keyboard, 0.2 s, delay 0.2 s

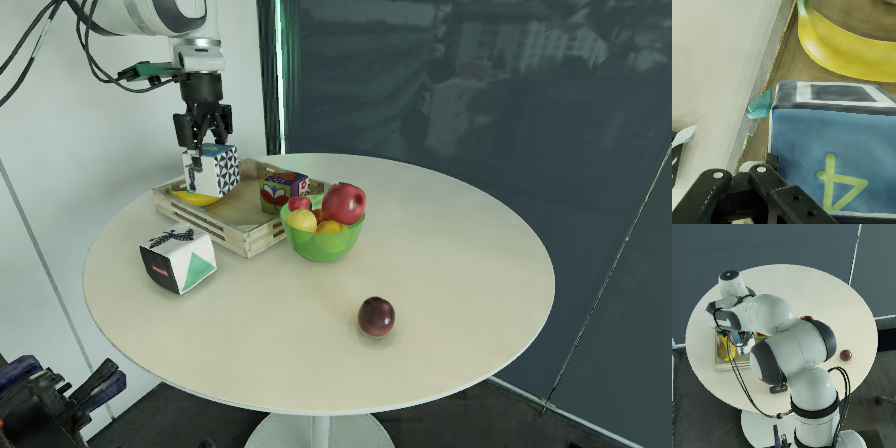R -245 253 707, 0 100 -4, 33 4 94, 71. Camera 387, 2 49 87, 100 -3 0

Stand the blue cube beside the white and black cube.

> a12 r2 s17 e1 x40
